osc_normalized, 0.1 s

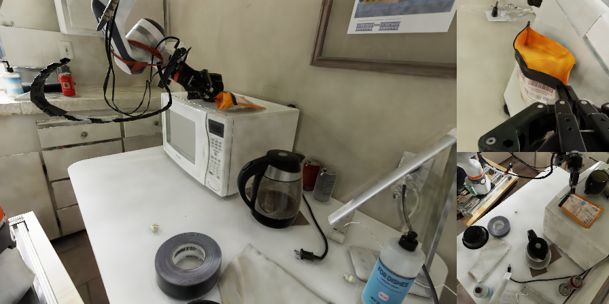R 662 116 350, 45 -74 -49, -26 42 -87, 6. Camera 69 -478 483, 70 60 -39, 67 -74 7

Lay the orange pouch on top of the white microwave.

[-0.003, 0.001, 0.001, 0.000, 0.000, 0.000, 0.90]
